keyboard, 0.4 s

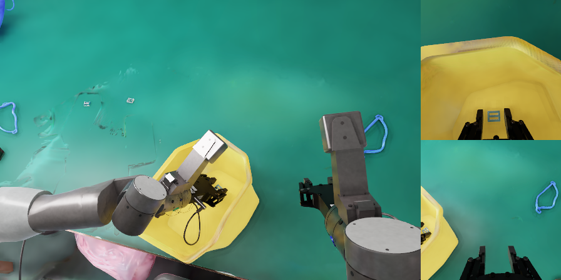R 121 519 198, -1 77 64, 100 0 1, 34. L -80 670 262, 43 81 39, 67 0 -74, 31. Camera 706, -12 86 50, 99 14 0

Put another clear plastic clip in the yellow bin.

L> r13 s1 z3
